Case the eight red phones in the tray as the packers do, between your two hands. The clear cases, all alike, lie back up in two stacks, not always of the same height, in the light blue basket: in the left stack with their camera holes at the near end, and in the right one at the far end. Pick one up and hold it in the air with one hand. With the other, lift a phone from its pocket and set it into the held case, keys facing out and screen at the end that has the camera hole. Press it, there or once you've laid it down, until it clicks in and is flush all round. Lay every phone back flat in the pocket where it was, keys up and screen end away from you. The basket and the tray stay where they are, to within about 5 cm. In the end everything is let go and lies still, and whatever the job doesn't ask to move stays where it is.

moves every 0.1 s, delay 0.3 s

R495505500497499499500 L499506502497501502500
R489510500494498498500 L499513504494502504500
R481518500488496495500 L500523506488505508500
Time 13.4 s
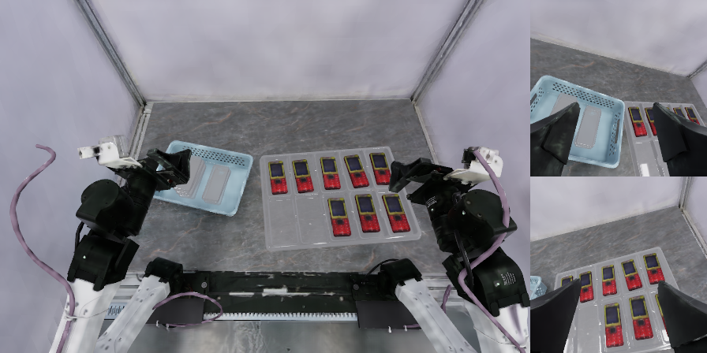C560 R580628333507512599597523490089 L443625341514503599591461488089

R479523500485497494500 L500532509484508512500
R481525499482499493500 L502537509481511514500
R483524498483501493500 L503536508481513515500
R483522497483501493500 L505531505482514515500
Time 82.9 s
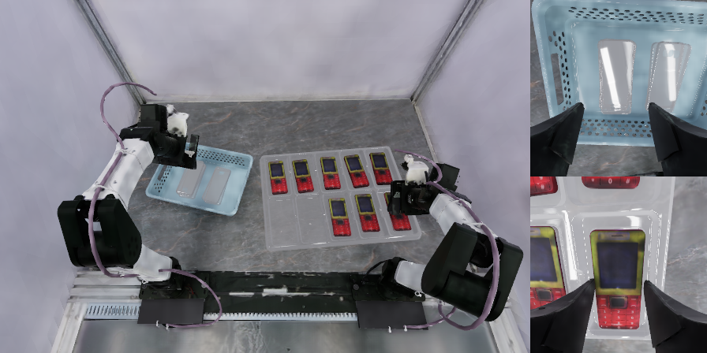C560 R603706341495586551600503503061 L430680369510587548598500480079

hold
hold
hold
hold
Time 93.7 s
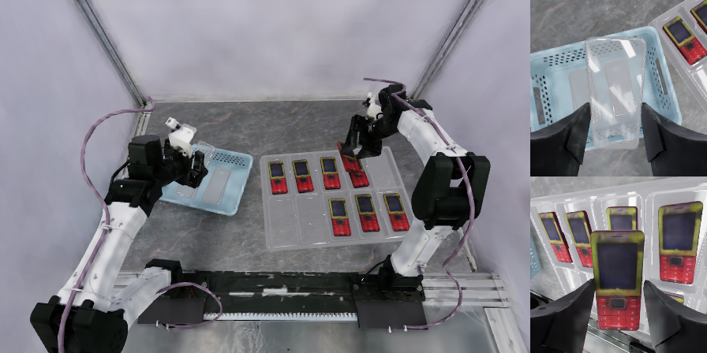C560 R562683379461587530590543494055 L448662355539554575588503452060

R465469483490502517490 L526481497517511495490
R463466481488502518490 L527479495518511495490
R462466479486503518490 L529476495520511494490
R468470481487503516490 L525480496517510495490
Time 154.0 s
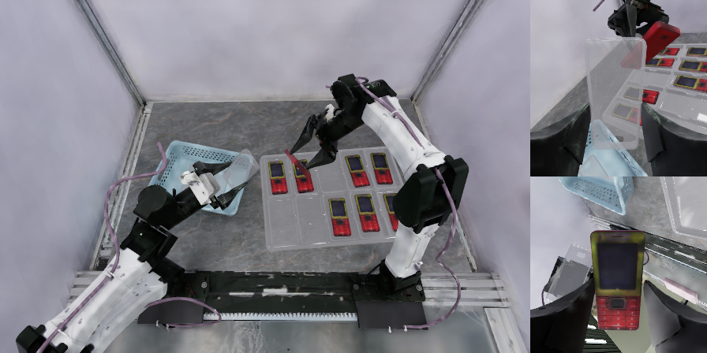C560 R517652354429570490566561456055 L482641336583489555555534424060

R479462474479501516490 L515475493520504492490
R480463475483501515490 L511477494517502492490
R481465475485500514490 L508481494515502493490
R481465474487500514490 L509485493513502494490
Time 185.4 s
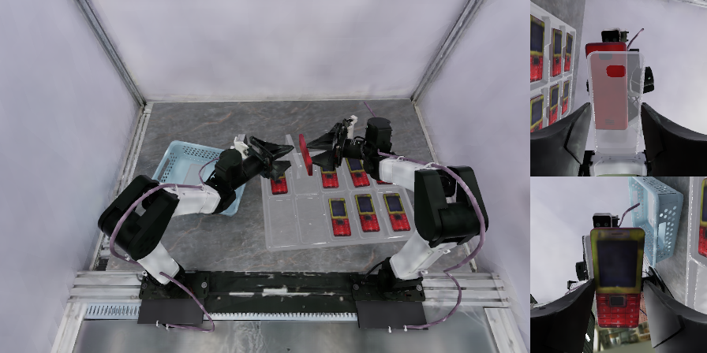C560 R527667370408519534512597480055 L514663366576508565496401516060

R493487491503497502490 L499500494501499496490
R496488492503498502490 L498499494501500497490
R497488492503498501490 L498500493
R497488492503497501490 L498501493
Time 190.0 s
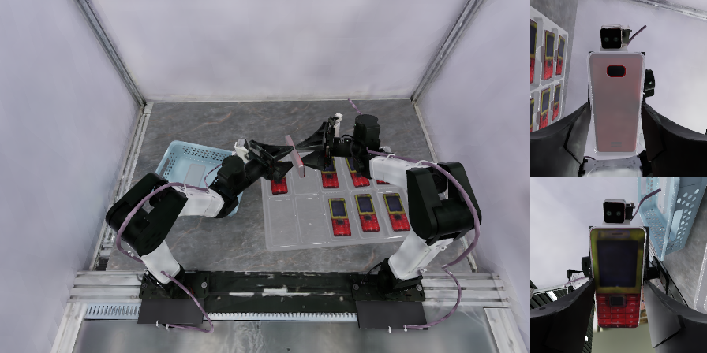C560 R519664367404515523511598483055 L515664365573503568489402516060

R497497497 L504496497
R497497497 L504496497
R497497497 L504496497
R497497497 L504496497
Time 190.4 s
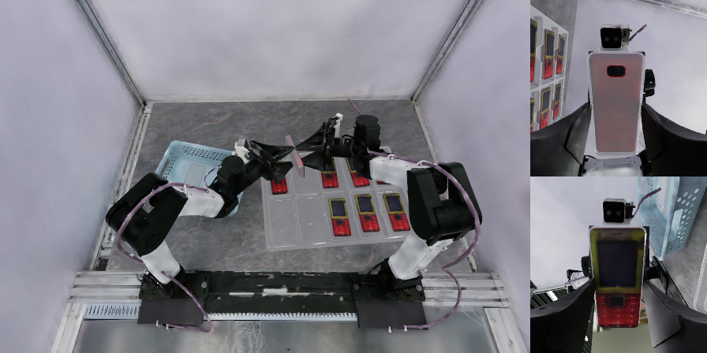C560 R519664367404515523511598483055 L515664365574503567490402516060

R497497497 L504496498
R497497497 L504496497
R497497497 L504496497
R497497497 L504496498
R497497497 L503496498
R497497497 L504496497501502500521
R497497497 L504496498501502500521
R497497498 L503497498501501500518
R503499505501503499490 L495498509500495500500
R508501511501506499490 L489500516499491500500
R508501511501506499490 L490501515499491500500
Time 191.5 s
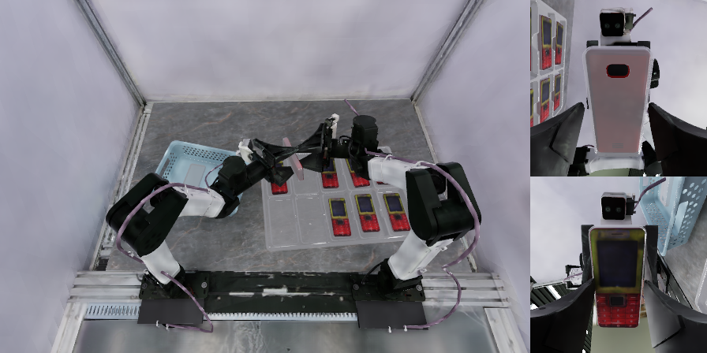C560 R516663364403514518511598484055 L518663361579502561491402515079

R506502510500506499490 L491501513499491500500
R515503513500506497490 L479502510499493501500
R523504514500505496490 L468503506499495502500
R519511519501506490490 L457506502500499509500
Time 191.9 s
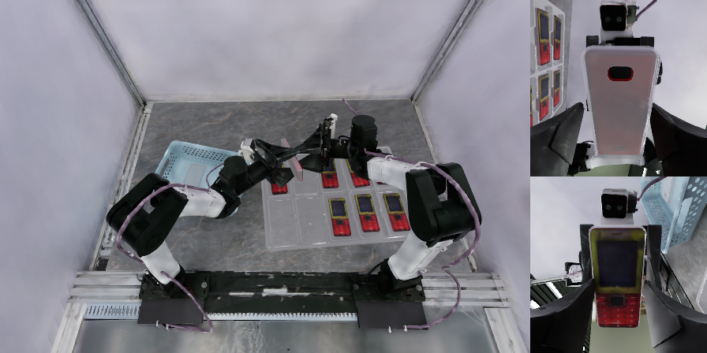C560 R516663364402513517511598485055 L519662361580502560491402515080

R510515524503507486490 L452514497500502516500
R500514519503505486490 L466519492499506517500
R490524520502507482490 L469527489497509522500
R484533522500509479490 L470537488495511526500
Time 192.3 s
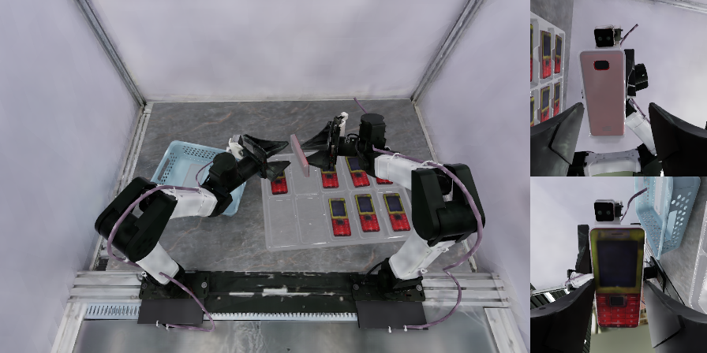C560 R523664369405518526514598484055 L509659365574502567492401512080

R480539524501510475490 L465539489494511530500
R480543525501510473490 L461531493496511530500
R486548522501509470490 L462525492498513530500
R491550518500508469490 L463525490498514531500
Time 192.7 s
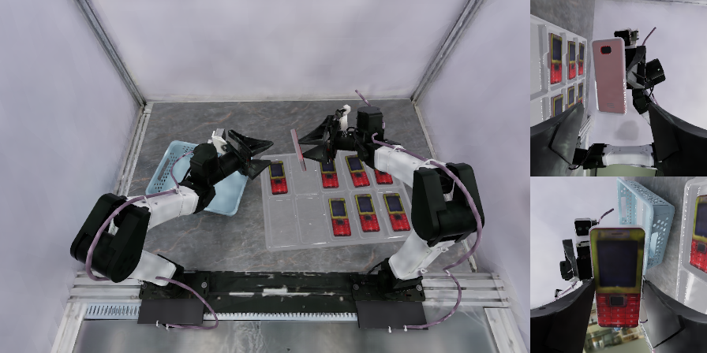C560 R521667375411530534527595488055 L497661366574515565511401510080

R496547513501505467490 L462529489496514531500
R499545509501504467490 L461531487495513531500
R502543505501502467490 L460530487495513530500
R504541502501501467490 L459529487495513530500
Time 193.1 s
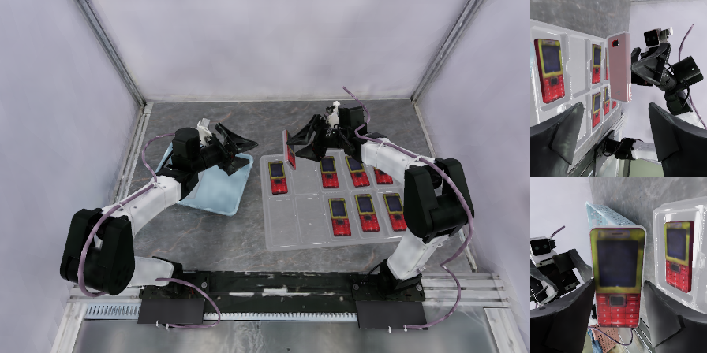C560 R516675381424549543549586488055 L483664369570534562538408507080

R507539500500499466490 L458529488495513530500
R509536498500498466490 L458530490495512530500
R511531496501496466490 L456534491494510531500
R514529494500495466490 L454534492494509531500
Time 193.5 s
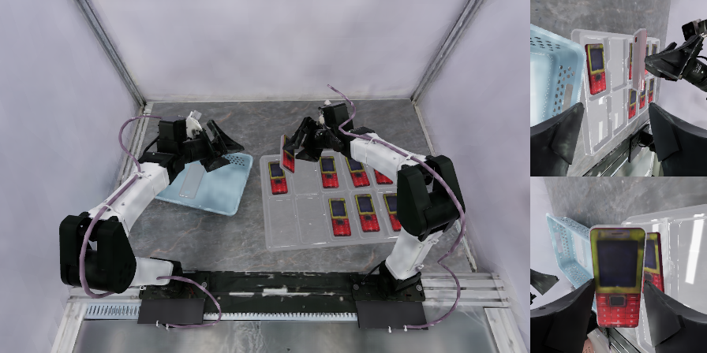C560 R516683382442566547571570489055 L471666369563552558563422502080

R516526492500494466490 L453532493494509531500
R518523492500494466490 L452529495495509531500
R519524491500493465490 L452528496495509531500
R519525490500493465490 L452527496495509530500
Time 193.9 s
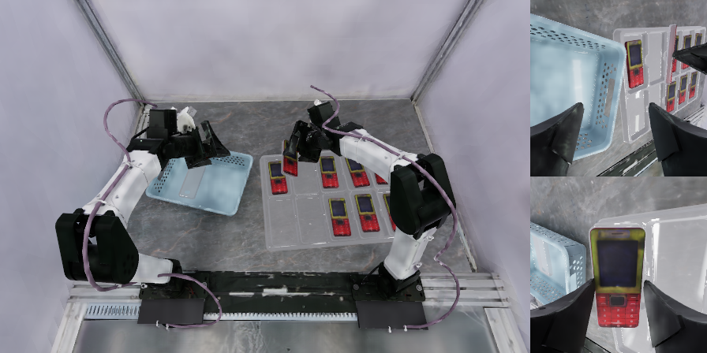C560 R517688382460578548587548494055 L458670369550568554582443496080

R519530491499493467490 L453525496495508529500
R518534491499494470490 L457523497496507527500
R516530494499496476490 L469520496495505520500
R513530497499498483490 L476517497495504515500
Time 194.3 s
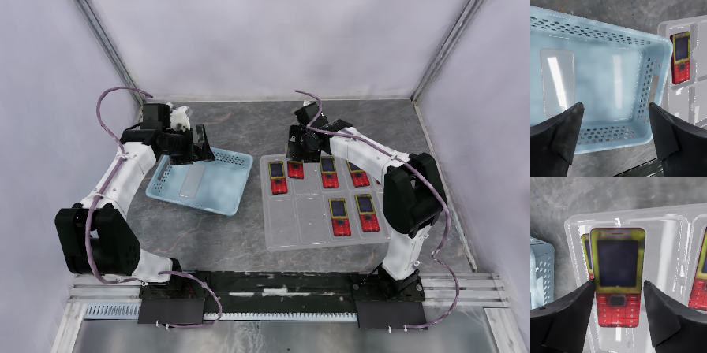C560 R521691380479585549597524500055 L445674370533579552594469489080

R510530497498498487490 L481516498495503511500
R508532497498499490490 L483514499496502510500
R506535496497499491490 L485514499496502508500
R505531496497499492490 L490513498496501506500
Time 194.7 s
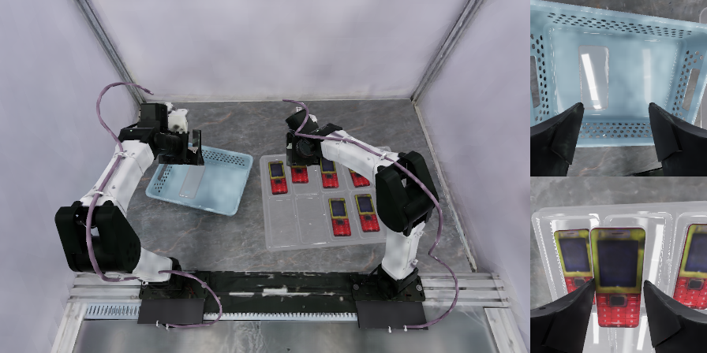C560 R524695379492586550600507504055 L436677369519584551598488484080

R503527497498498493490 L491513498495501505500
R502525497498498494490 L491513498495500505500
R502526496498498494490 L491513498495501505500
R503526496498499494490 L492513498495500504500
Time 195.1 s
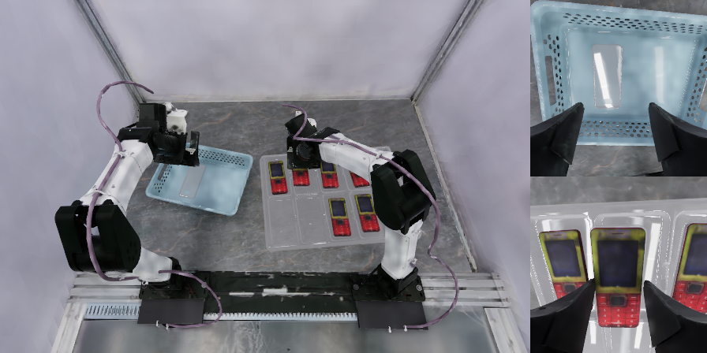C560 R525700378494587549600505503055 L432677370514585551598495482080

R503525496497499493490 L494513498495500502500
R503524495497499493490 L496513498495500501500
R503522496497499494490 L497512498495499500500
R502520496498499494490 L498512498495499500500
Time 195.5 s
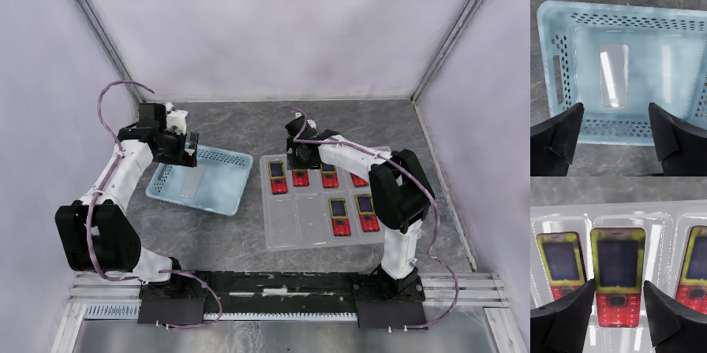C560 R525702379494587550600505504055 L430678370511585551598500481080

R503519496498499494490 L499512498495499500500
R503520495497499494490 L499511498496499500500
R503520495497499494490 L499506498
R503520494497499493490 L499502498
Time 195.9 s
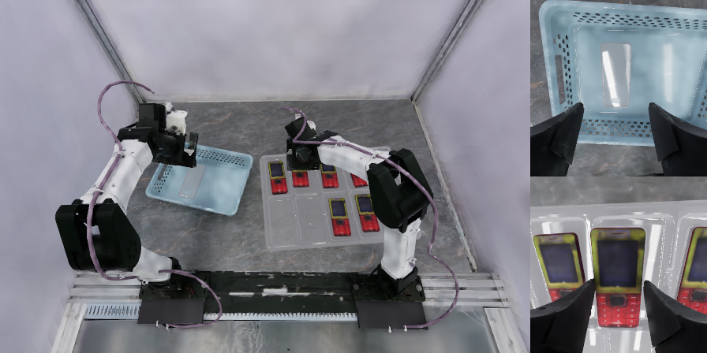C560 R525703379494587550600505504055 L430679370510586551598500481080

R503519495497499494514 L500501498
R504518494497499494509
R504518495497499495508
R502518494496499497500
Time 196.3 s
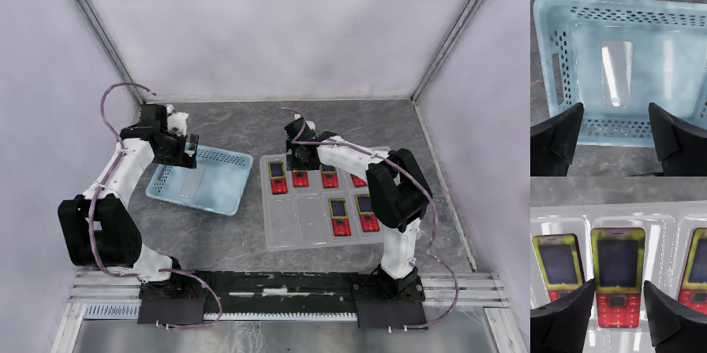C560 R525704379495586550600504504055 L429681370510587548598500481080

R502518494496499497500
R503518494495499498500
R503518494495500498500
R503518493495500498500
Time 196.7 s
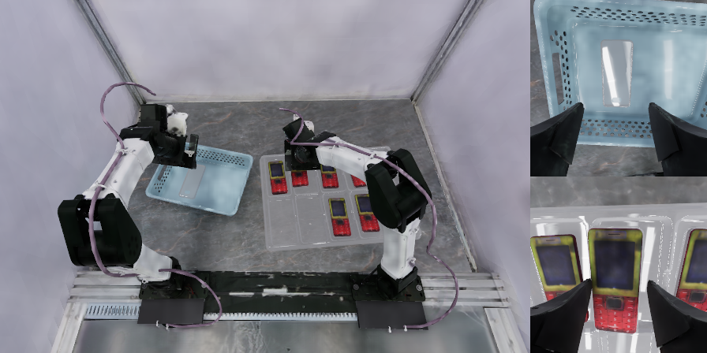C560 R525704379497586551600501505064 L429681370510587548598500481080

R503518493495500498500
R503518493495500498500
R503518493495500498500
R503518493495500498500
R503518493495500498500
R503518493495500498500
R503518493495500498500
R503518493495500498500
R503518493495500498500
R503518493495500498500
R503518493495500498500
R503517493495500498500
R503518493495500498485
R503518493495500498485
R504518493495500497489
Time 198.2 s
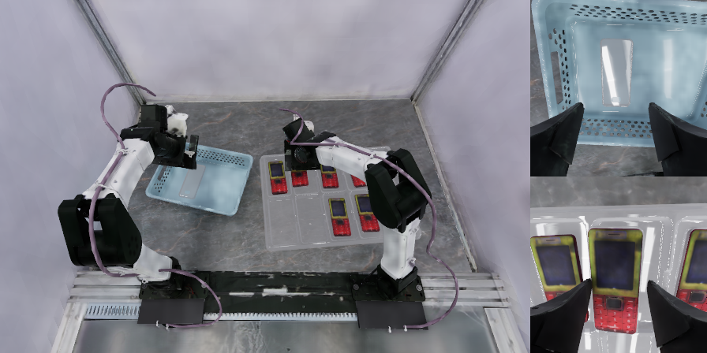C560 R525704379497586551600501505064 L429681369510587548598500481080

R505518493495500497492
R505518493495500497492
R505518493495500497492
R505518493495500497490
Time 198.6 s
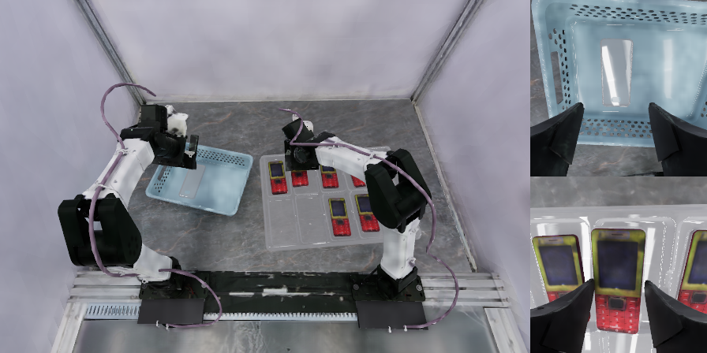C560 R524704379496586552600502505057 L429681369510587548598500481080

R505518493495500497490
R505518493495500497490
R505518493495500497490
R506518493495500497490
R505518493495500497490
R505518493495500497490
R505518493495500497490
R505518493495500497490
R505518493495500497490
R505518493495500497490
R505518493495500497490
R505518493495500497490
R506507496497500498490
R507497499498500499490
R511497498499500501490
R516496497499500503490
R518499495499499504490
R520501494499499504490
R519505494
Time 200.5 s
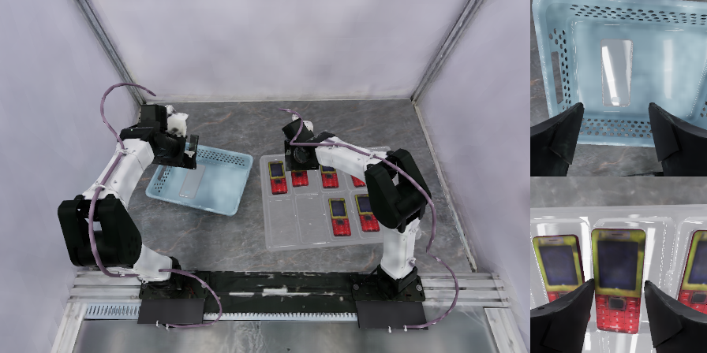C560 R524704379496585552600502505057 L429681369510587548598500481080

R518508494
R518510494497499496490
R518511494496499496490
R517514494496500495490
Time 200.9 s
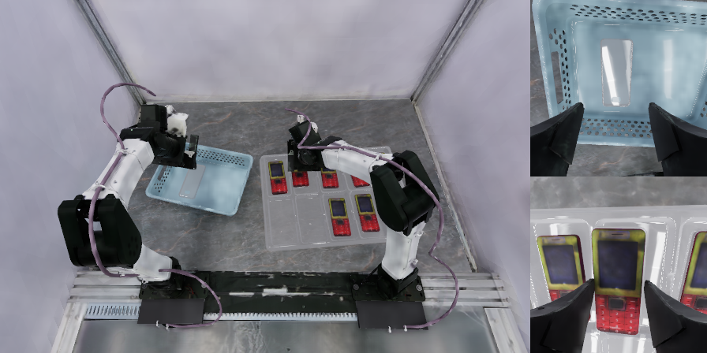C560 R525704379489584554599510506057 L429681369510587548598500481080

R517516494496500495490
R517517494496500495490
R517518494496500495490
R517518494496500494490
